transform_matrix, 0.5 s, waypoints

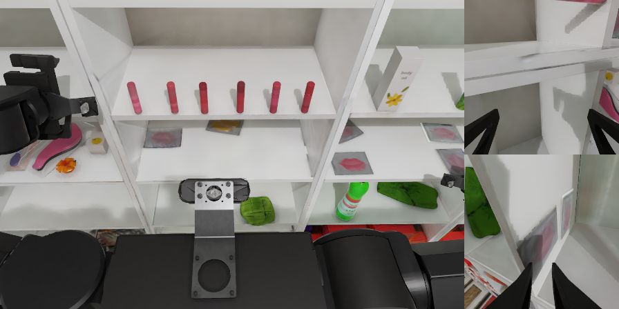R 361 -670 33, 85 -19 -50, 48 -12 87, 21. L 338 294 338, 93 -3 -36, -36 3 -93, 99. Camera -144 -15 715, 65 -2 -76, -2 -100 1
right matrix: 0.225 0.483 0.846 0.361 0.974 -0.124 -0.189 -0.670 0.014 0.867 -0.498 0.033; gripper: 0.021
left matrix: -0.034 -0.357 0.934 0.338 -0.999 0.027 -0.026 0.294 -0.015 -0.934 -0.357 0.338; gripper: 0.099

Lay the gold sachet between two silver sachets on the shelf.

right matrix: 0.227 0.509 0.830 0.344 0.974 -0.119 -0.193 -0.668 0.000 0.852 -0.523 0.027; gripper: 0.022
